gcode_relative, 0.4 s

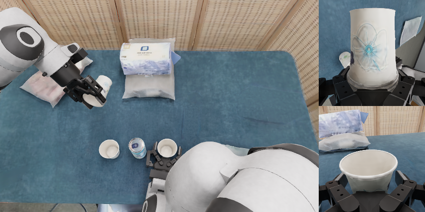R 406 -58 38, 96 -14 -25, -15 -99 -1, 85. L 499 191 225, -42 -58 -70, -5 -75 66, 70. Camera 245 -20 862, 37 0 -93, 5 -100 1

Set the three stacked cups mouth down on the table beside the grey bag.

T1 G91 G1 X-36.4 Y5.8 Z9.9
T2 G91 G1 X16.0 Y14.7 Z-27.2 A-3.8 B-15.8 C-0.2 S69.6
